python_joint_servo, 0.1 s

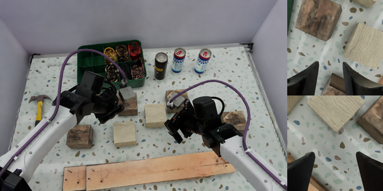R joints 22 87 55 -16 -20 -20, 337 -114 103, 45 56 -69, 77 -63 -1, 71. L joints -22 98 81 -42 15 37, 374 132 134, 36 -42 -84, -87 -48 -13, 40. Camera 49 -7 872, 47 2 -88, 2 -100 -1
right.servo_j([0.383, 1.514, 0.956, -0.275, -0.349, -0.355])
right.gripper.move(0.071)
left.servo_j([-0.379, 1.718, 1.409, -0.734, 0.257, 0.653])
left.gripper.move(0.040)

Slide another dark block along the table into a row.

right.gripper.move(0.070)
left.servo_j([-0.483, 2.035, 1.852, -0.985, 0.189, 0.769])
left.gripper.move(0.019)
